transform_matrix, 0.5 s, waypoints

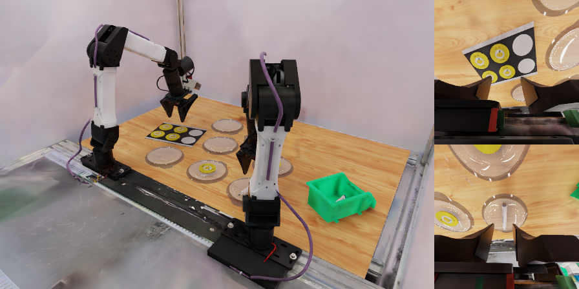R 202 -165 64, 20 -2 -98, -9 -100 0, 47. L 345 279 88, 27 -2 -96, -7 -100 1, 74. Camera -532 -560 621, 71 51 -49, 59 -81 0
right matrix: 0.976 -0.086 0.202 0.202 -0.084 -0.996 -0.017 -0.165 0.203 0.000 -0.979 0.064; gripper: 0.047
left matrix: 0.960 -0.065 0.273 0.345 -0.062 -0.998 -0.023 0.279 0.273 0.005 -0.962 0.088; gripper: 0.074

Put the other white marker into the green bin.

right matrix: 0.982 -0.080 0.170 0.186 -0.077 -0.997 -0.022 -0.166 0.171 0.008 -0.985 0.034; gripper: 0.048
left matrix: 0.960 -0.066 0.272 0.345 -0.061 -0.998 -0.024 0.279 0.273 0.006 -0.962 0.087; gripper: 0.075
